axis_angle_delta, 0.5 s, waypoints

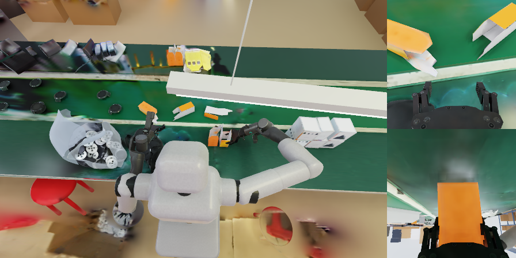R 392 -227 72, -1 72 -70, -100 -2 -1, 57. L 466 227 85, 80 -12 -58, -16 -99 -1, 72. Camera -158 -42 1140, 49 3 -87, 5 -100 0

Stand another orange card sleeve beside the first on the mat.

right position: 0.0 0.6 -0.9; gripper: 5.2
